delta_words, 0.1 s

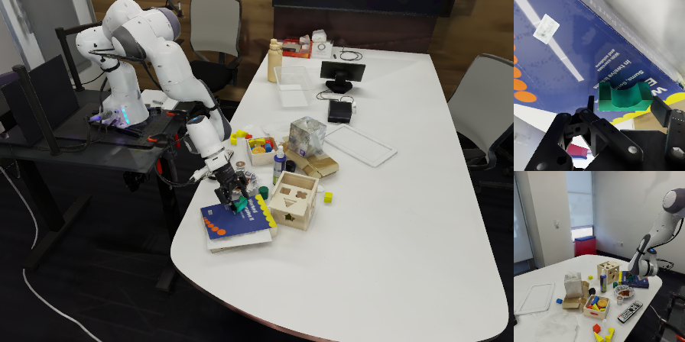R -58 885 907, 43 83 -35, 55 6 83, 76. Camera 955, 0 63 78, 100 0 0

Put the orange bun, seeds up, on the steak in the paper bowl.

R left 2 up 2 near 1 cw 1 open 1
